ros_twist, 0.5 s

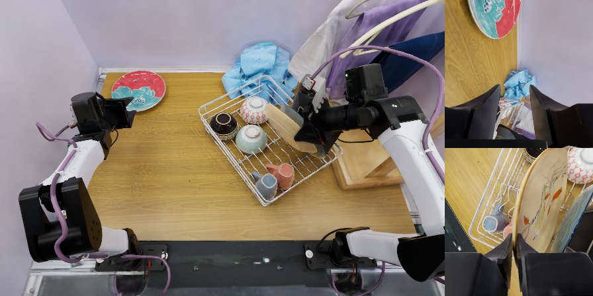R 266 -162 257, 33 69 -65, 84 -53 -14, 6. L 430 331 179, 88 0 -48, 48 1 88, 42. Camera -111 42 853, 49 -1 -87, -1 -100 0

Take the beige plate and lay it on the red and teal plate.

right_twist: {linear: {x: -0.040, y: 0.072, z: 0.041}, angular: {x: -0.17, y: -0.24, z: 0.16}}
right_gripper: {position: 0.000}
left_twist: {linear: {x: -0.074, y: -0.058, z: 0.047}, angular: {x: 0.01, y: 0.03, z: -0.26}}
left_gripper: {position: 0.042}
